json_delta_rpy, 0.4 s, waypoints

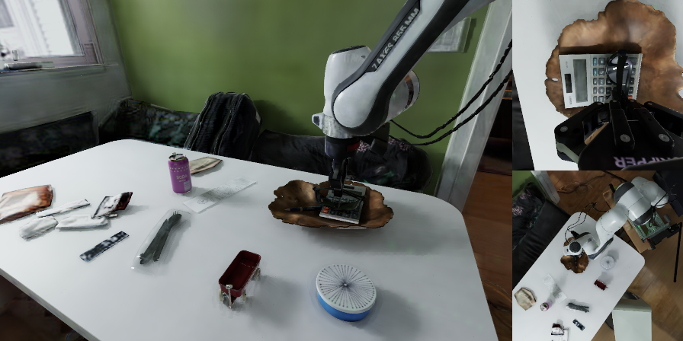R 585 25 80, 2 -11 -99, -39 92 -11, 7. Camera 253 569 431, 71 -57 -43, -64 -77 -3

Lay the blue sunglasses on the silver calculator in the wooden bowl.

{"arm": {"position": {"x": -1.5, "y": -0.4, "z": 3.6}, "rotation": {"roll": 0.1, "pitch": 0.1, "yaw": 0.5}, "grip": 0.43}}
